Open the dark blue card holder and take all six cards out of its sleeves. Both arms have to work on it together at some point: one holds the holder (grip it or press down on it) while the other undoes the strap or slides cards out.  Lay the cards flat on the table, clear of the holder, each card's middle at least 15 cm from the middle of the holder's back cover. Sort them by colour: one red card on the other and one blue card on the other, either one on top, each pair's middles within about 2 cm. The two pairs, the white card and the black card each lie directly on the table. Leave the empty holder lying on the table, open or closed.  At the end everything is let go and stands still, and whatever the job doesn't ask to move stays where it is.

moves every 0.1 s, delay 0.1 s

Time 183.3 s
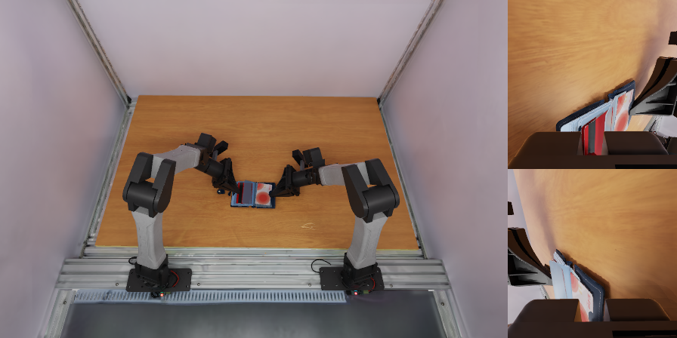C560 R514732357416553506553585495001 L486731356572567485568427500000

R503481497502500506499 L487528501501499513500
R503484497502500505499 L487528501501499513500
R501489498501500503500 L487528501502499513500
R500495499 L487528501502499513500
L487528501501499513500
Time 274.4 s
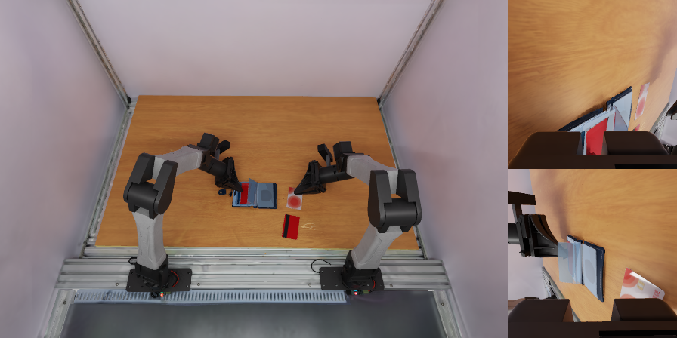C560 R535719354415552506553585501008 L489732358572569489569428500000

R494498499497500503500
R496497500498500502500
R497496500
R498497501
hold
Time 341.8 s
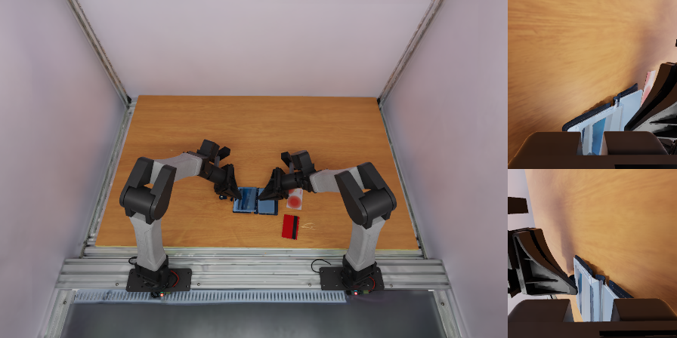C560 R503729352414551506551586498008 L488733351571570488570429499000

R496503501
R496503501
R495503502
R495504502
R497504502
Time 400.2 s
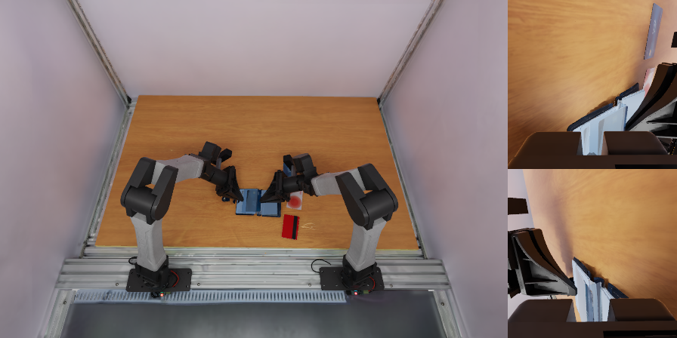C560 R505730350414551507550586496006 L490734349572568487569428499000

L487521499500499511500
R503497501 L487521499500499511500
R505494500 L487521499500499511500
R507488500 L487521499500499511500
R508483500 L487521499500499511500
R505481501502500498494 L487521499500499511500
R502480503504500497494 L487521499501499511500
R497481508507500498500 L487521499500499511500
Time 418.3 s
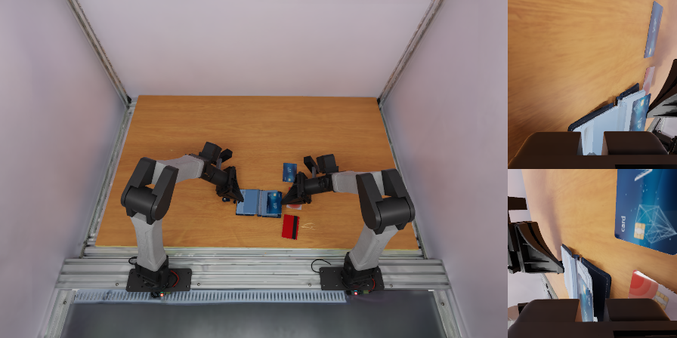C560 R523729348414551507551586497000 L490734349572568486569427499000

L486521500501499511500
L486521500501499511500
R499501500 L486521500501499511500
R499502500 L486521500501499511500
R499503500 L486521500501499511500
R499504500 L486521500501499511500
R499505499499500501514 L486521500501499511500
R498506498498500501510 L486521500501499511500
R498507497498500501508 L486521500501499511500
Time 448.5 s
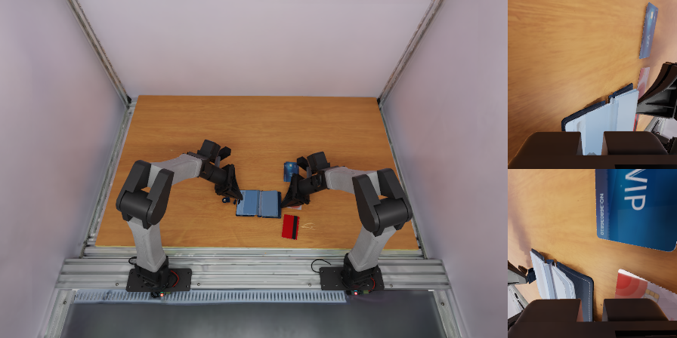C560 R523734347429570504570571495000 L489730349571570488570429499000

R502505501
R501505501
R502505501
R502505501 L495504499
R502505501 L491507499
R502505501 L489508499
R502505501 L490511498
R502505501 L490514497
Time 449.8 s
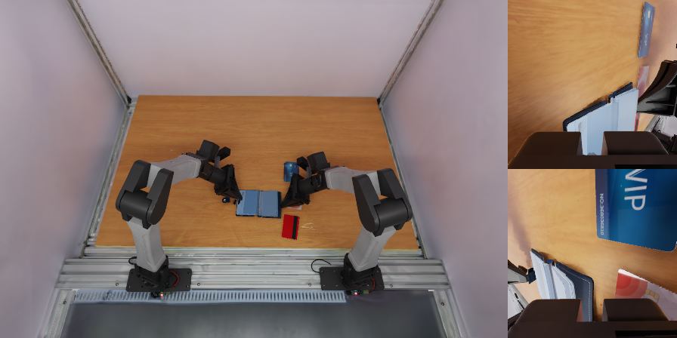C560 R523734347429570504570571495000 L489730349572569489569428496000

R502505501 L492520495496498503500
R501505501 L492519494496498503500
R502505501 L492518495496498503500
R502505501 L492518495495498503500
R502505501 L492517495495498503500
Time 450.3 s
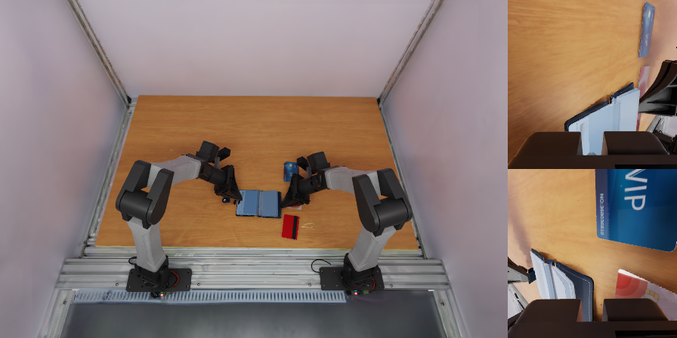C560 R523734347429570504570571495000 L489731349572569490569428496000

R502505501 L492517495496498503500
R502505501 L493516496496499503500
R502505501 L495511497497499503500
R502505501 L497506500
R502505501 L498503500
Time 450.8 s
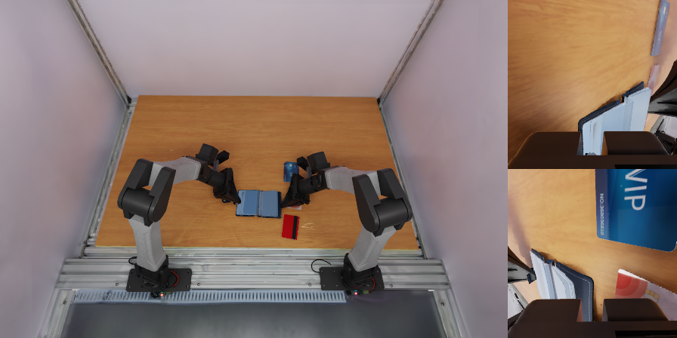C560 R523734347429570504570571495000 L487734348571569488570428499000

R502505501 L498503500
R502505501 L498503500
R501505501 L498503500
R502505501 L498503500
R502505501 L498502500
R502505501 L498502500
R501505501 L498502500
R501505501 L498502500
R502505501 L499502500
R502505501 L499502500
R502505501
R502505501
R502505501
R502505501
R502505501
R502505501
R502505501
R502505501 L501501500
R502505501 L503501500
R502505501 L505501500
R502505501 L507501500
R502505501 L508501500
R501505501 L509501501
R502505501 L511501501
R502505501 L513501501
R502505501 L512501501
R502505501 L512501500
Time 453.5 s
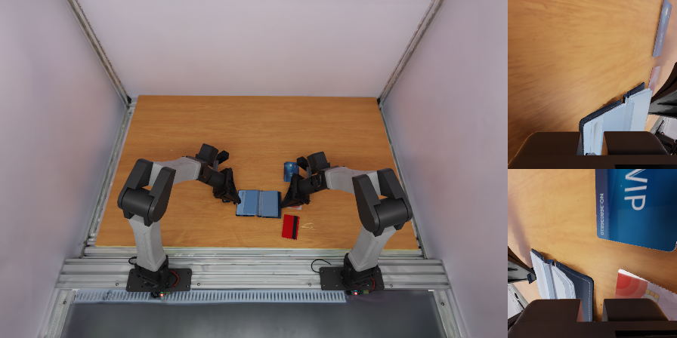C560 R523734347429570504570571495000 L487734348571570488570429501000

R502505501 L512501501
R502505501 L512501500
R502505501 L512501501
R502505501 L512501501
R502505501 L512501501
R502505501 L512501500
R502505501 L512501500
R501505501 L512501500
R502505501 L512500500
R502505501 L512498500
R502505501 L512497501
R502505501 L512495501
R501505501 L512494501
R502505501 L512493501
R502505501 L514492501
R502505501 L515492501
R502505501 L516492501
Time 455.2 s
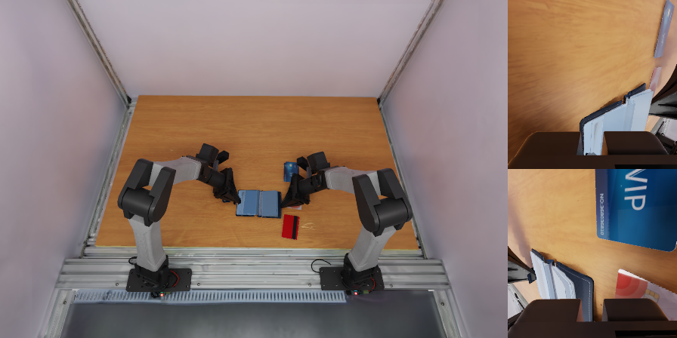C560 R523734347429570504570571495000 L487734348570570488571430502000

R502505501 L518491501
R502505501 L518491500502502498500
R502505501 L517491500502502498500
R501505501 L517491500503502498500
R501505501 L517491500503502498500
R502505501 L517491500503502498500
R502505501 L517491500503502498500
R502505501 L517491500503502498500
R502505501 L517491500503502498500
R502505501 L517491500503502498500
R502505501 L517491500503502498500
R502505501 L514490500503502498500
R502505501 L511488500503502497500
R502505501 L508486500503502497500
R502505501 L505485500503502497500
R502505501 L505485500503502497500
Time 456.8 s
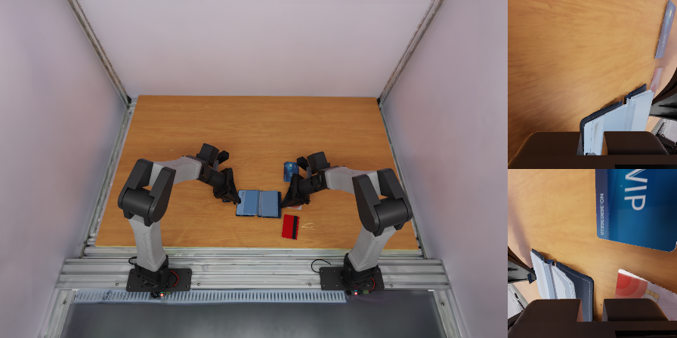C560 R523734347429570504570571495000 L487734348570571488572430503000

R502505501 L504482500503502496500
R502505501 L504479501503502496500
R501505501 L504476501504502496500
R501505501 L505473502504502495500
R502505501 L506474505505502495500
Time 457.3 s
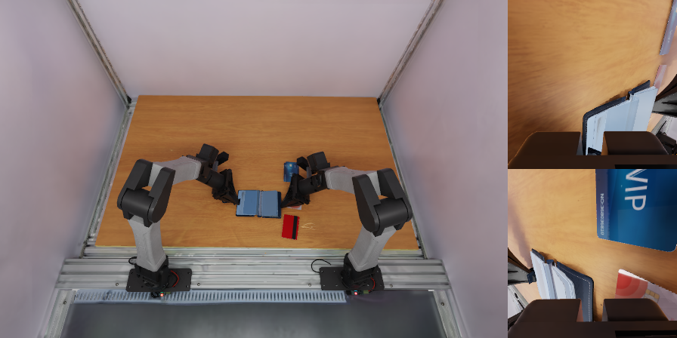C560 R523734347429570504570571495000 L486734346568572486573432504000

R502505501 L508474507506502494500
R502505501 L510473509507502492500
R501505501 L510473509507502492500
R501504501 L510473509507502492500
R501505501 L510473509507501492500
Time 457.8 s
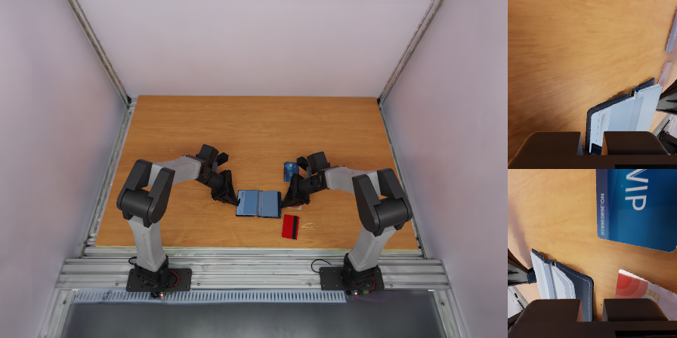C560 R523734347429570504570571496000 L485734345566573485575433504000

R501505501 L510474509506501492500
R502505501 L509479507504501493500
R502505501 L508486503501501494500
R501504501 L505494499499501496500
R501505501 L503498499
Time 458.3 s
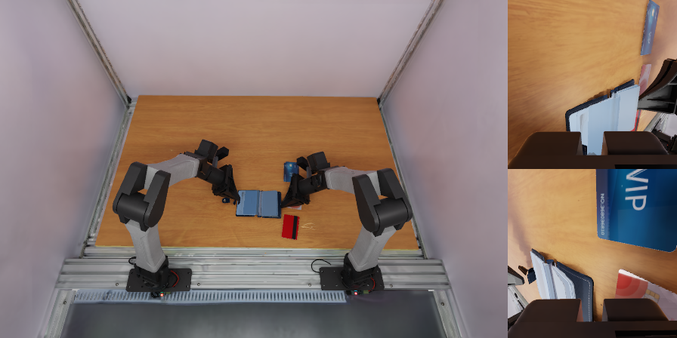C560 R523734347429570504570571496000 L487729348570571488571430499000

R501505501 L502499499
R502505501
R502505501
R501505501
R501505501 L498505505
R502505501 L497509508
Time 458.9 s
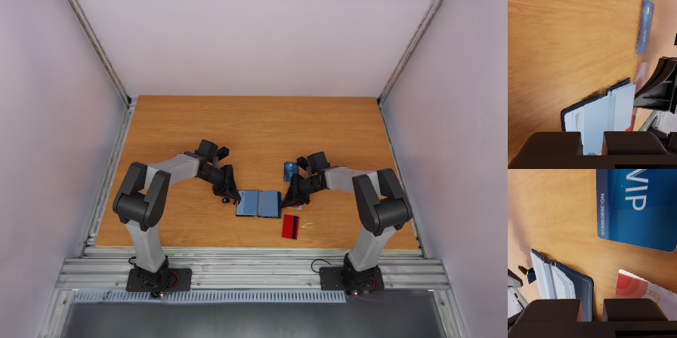C560 R523734347429570504570571496000 L488728348571569488569428499000

R502505501 L497510508
R501504501 L495515507
R501505501 L494518505498500502500
R502505501 L494518505
R502504501 L494517504
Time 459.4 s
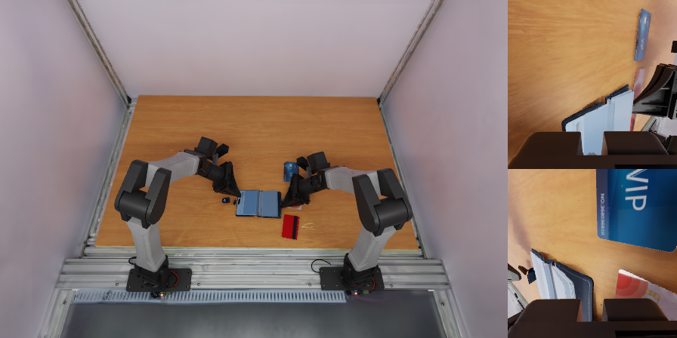C560 R523734347429570504570571496000 L488728351572569489569428498000

R501504501 L495517504
R501504501 L496517502
R502505501 L496518501
R502505501 L496518500497500502500
R501504501 L496517499497500502500
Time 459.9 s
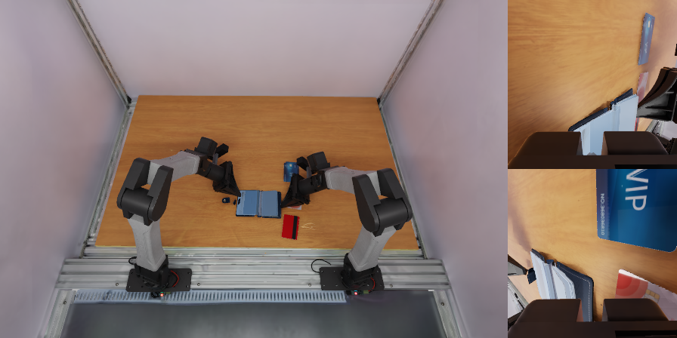C560 R523734347429570504570571496000 L487730353572569490569428498000

R502505501 L496515499
R501504501 L496513499
R501505501 L496512499
R501505501 L496512499
R502505501 L496512499
R502505501 L496510499
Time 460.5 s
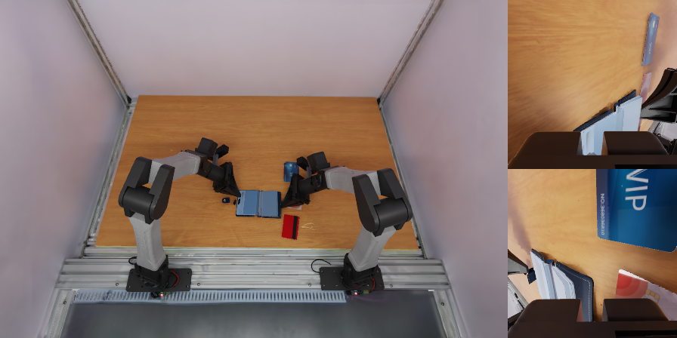C560 R523734347429570504570571496000 L487732353572569489569428499000

R501505501 L497506499
R502505501 L498503499
R502504501 L499502499
R501505501 L499502499
R502505501 L499502499
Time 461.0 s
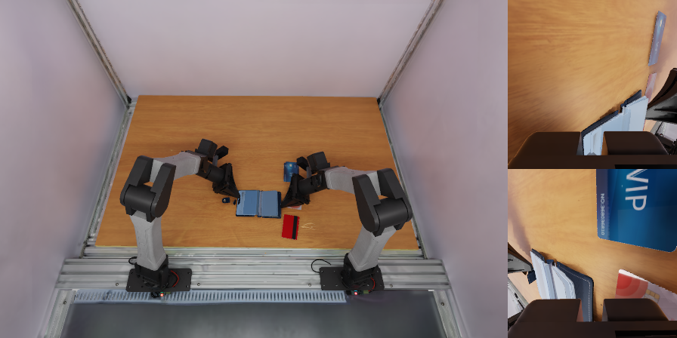C560 R523734347429570504570571496000 L487734352571569488570428499000

R502505501
R501504501
R501505501
R501505501
R502504501
R501504501 L500502500
R502505501 L500503499
R502505501 L500502499
R501505501
R501505501 L502501499
R502505501 L503501499
R501504501 L503501499
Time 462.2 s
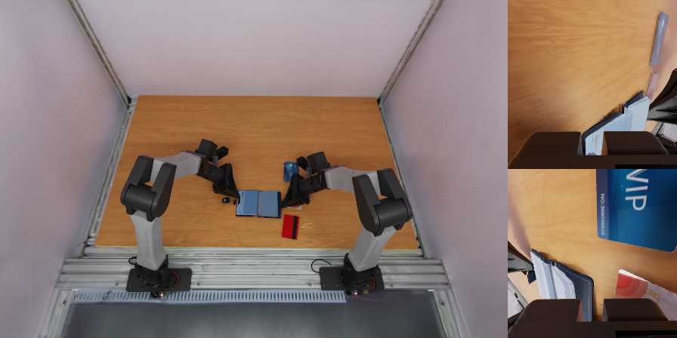C560 R523734347429570504570571496000 L486734353571570488570429499000

R502504501 L504500498
R502505501 L506500498
R501505501 L507500498
R501504501 L507500499
R502505501 L508500498
R501505501 L507500497
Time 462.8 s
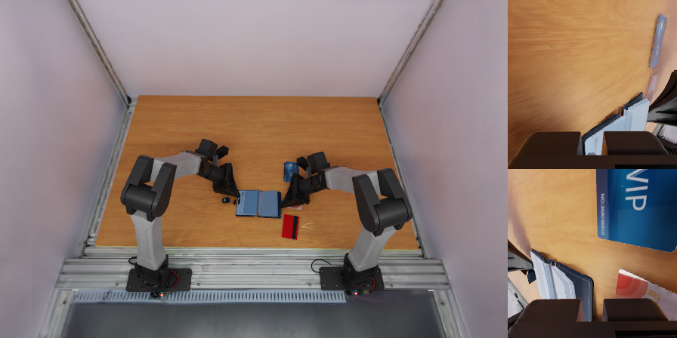C560 R523734347429570504570571496000 L487734353571570489570428499000

R501505501 L507500497
R502505500 L506499497
R502505501 L506500497
R502505501 L505500497
R501504501 L505500497
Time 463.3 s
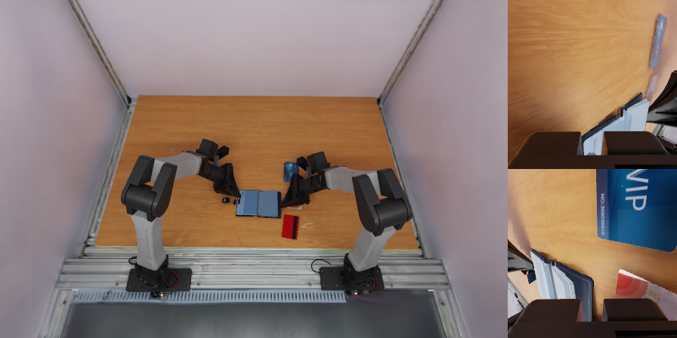C560 R523734347429570504570571496000 L487734353571570489570429499000

R502505501 L504500498
R502505501 L504500498
R501505501 L504500498
R501504501 L503500498
R502504501 L503500498
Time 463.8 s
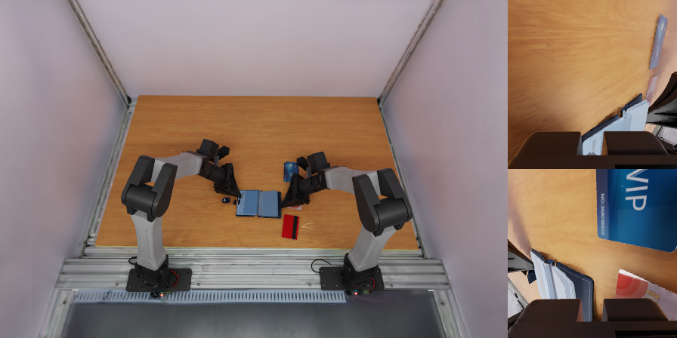C560 R523734347429570504570571496000 L488734353571570489570429500000

R503506499 L498499498
R505507498501500500500 L494497499
R502501499501500502500 L491492499
R499495499501499503500 L489486499
R500483500 L479479501503501494500
R500472500 L470473504505501489500
R499469502 L471471505506501488500
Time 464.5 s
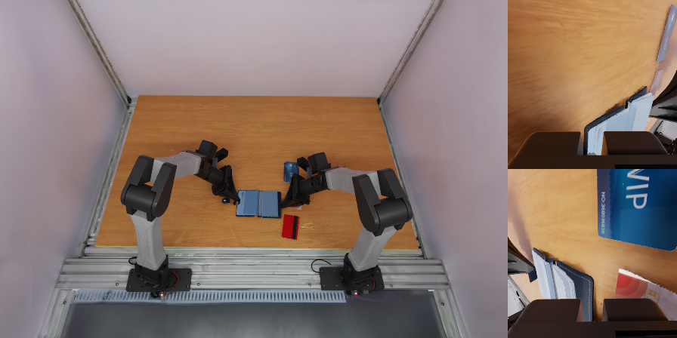C560 R524734345428570502569572495000 L484734351570570485571430505000

R496471511506500504500 L474474502507502487500
R495474515508501504500 L478478498507503487500
R496478512506501504500 L479481497506503487500
R496479511506501504500 L484484497506502490500
R496480511506501503500 L487486497506502491500
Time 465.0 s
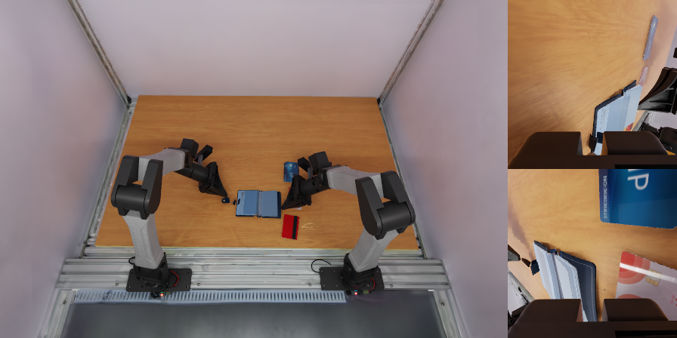C560 R524731344429570501570571494000 L475729352577562486563423505000

R496480511506501503500 L488487495505502492500
R497483510504501503500 L487487496504501492500
R498489506502500502500 L487488497504501492500
R499495501 L488489497503501493500
R499498499 L488490497504501493500
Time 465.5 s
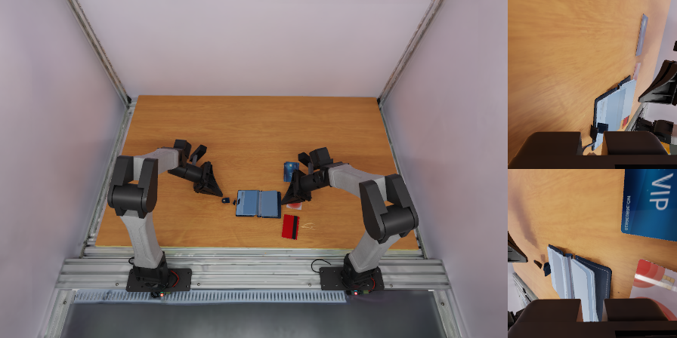C560 R523727347427569504569573498000 L471728351580558486559419503000

R499498500 L489491499504500493500
L491492500504500494500
L494493500503500495500
L496494499502500496500
L497494500502500496500
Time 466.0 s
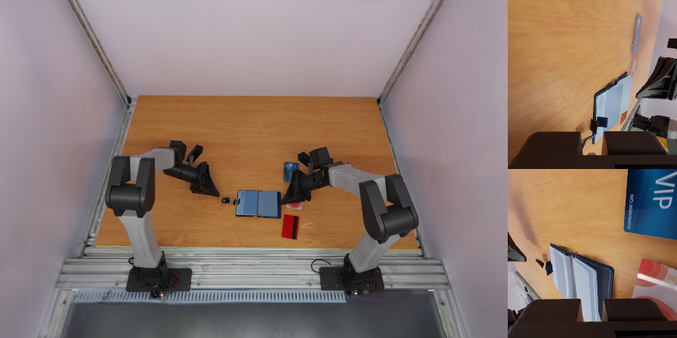C560 R523726347427568504568573498000 L469727351582555486556417501000

L497494500502499496500
L497494500502499496500
L497495500501499497500
L498496498
L499497498
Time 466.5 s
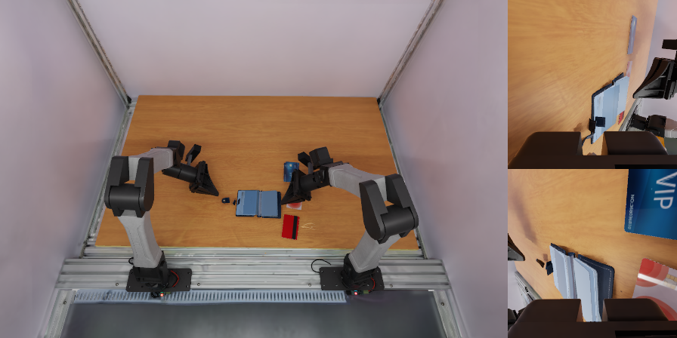C560 R523726347427568504568574498000 L468726351584553487554416501000

L500498498
L500498499
L500498500
L500498501
L500497501
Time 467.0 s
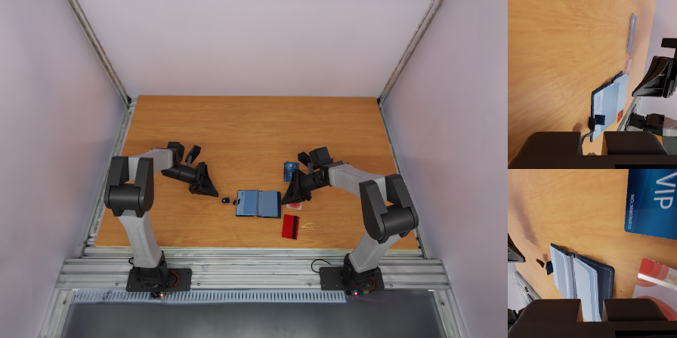C560 R523726347427568504568574498000 L468726350584552487553415501000

L500498501
L500498501
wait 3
R493497500499500492540
R486493501499500484540
R480492505501501477540
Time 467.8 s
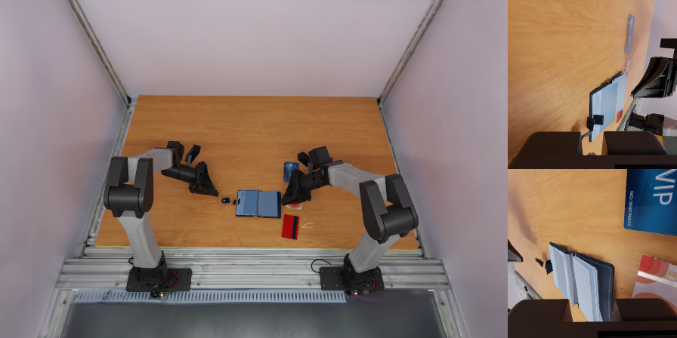C560 R522725346429570502570571496020 L468725351584552487553415501000

R480493508502502474536
R482498509502503471518
R484503510502504470508
R484511510501504469500
R485513510501505469500
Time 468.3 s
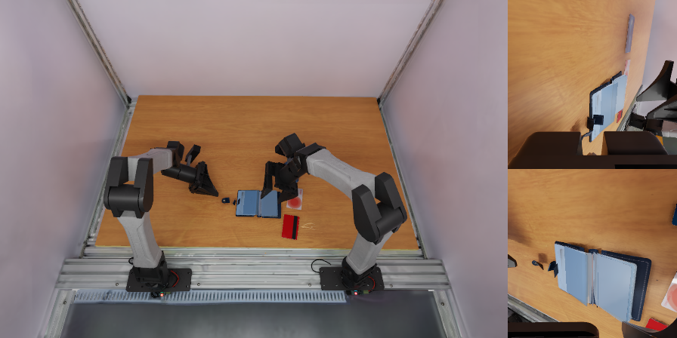C560 R511718346454589499589546500066 L468725351584552487553415501000

R484514511502505469500
R483513511503504470500
R482515512503504471500
R482517512503503471500
R481519512504503477500
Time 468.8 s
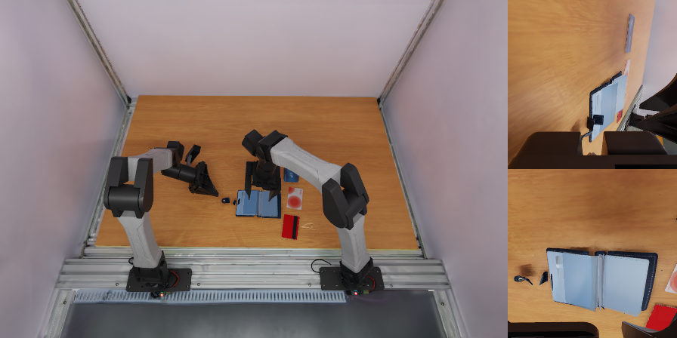C560 R502718347489599496599511499066 L468725351584552487553415501000

R482520511504503484500
R489517508504502489500
R496519506503502493500
R501522504502501494500
R503523501500501495500
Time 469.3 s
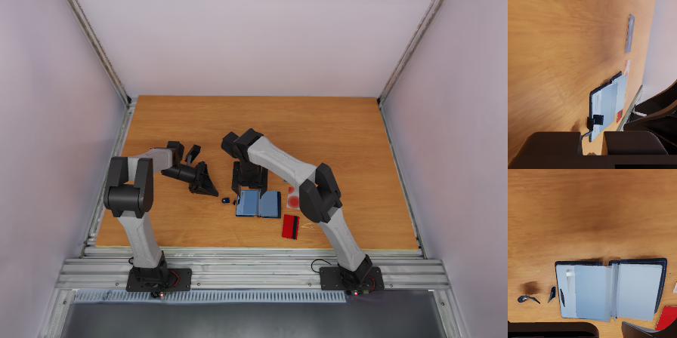C560 R496720349504600499600496497066 L468725351584552487553415501000

R503523500500500495500
R504525498499500495500
R506528496498500494500
R507529495497500494500
R507529495497500493500
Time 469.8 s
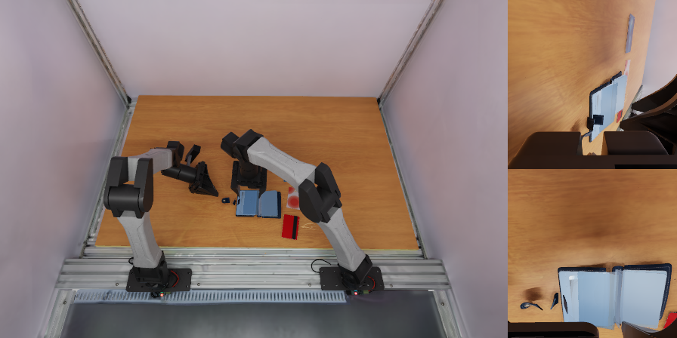C560 R495722351503600501600497497066 L468725351584552487553415501000

R507528495497500494500
R507526495498500494500
R507523495498500494500
R507520495498500494500
R506520496498500494500
